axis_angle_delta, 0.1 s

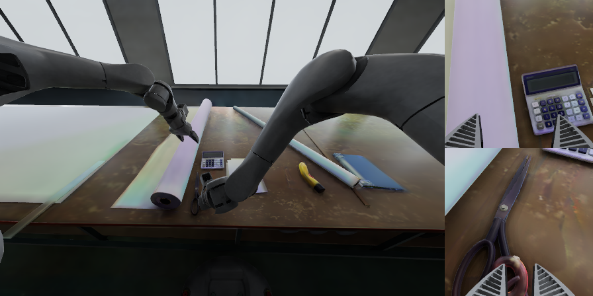R 422 109 48, 48 23 -85, 43 -90 -1, 29. L 677 218 238, 49 -9 -87, -17 -98 0, 82. Base. Camera 53 27 639, 81 0 -59, 0 -100 0

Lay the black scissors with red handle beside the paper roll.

right position: 0.1 -0.3 0.7; rotation: -0.67 0.00 -0.74 0.6; gripper: 4.8
left position: 0.0 0.0 0.0; rotation: -0.56 0.30 -0.77 0.1; gripper: 8.2
